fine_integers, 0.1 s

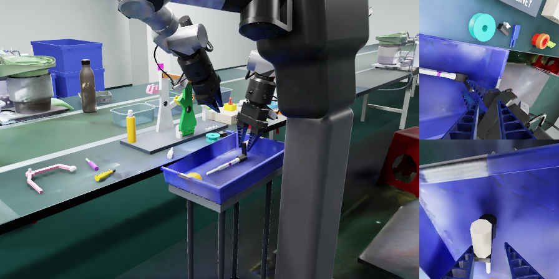R 186 12 15, 13 14 -98, -98 13 -12, 35. L 256 67 148, 6 -57 -82, 29 -78 56, 25. Camera -569 1004 473, 64 -69 -33, -73 -68 1
18572,1201,1464,-19511,22108,211,3527,25561,6732,14819,25055,3979,-398,2462

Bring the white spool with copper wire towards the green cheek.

18600,1088,1580,-19547,22075,169,3568,25589,6732,14802,25060,3980,-404,2516
